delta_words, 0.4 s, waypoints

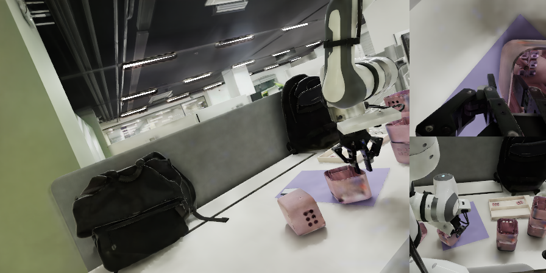R 410 317 624, -3 100 0, -97 -3 23, 23. Camera 399, -3 7 100, 93 36 0

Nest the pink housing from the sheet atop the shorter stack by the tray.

R left 4 down 10 away 7 tipleft 1 close 1
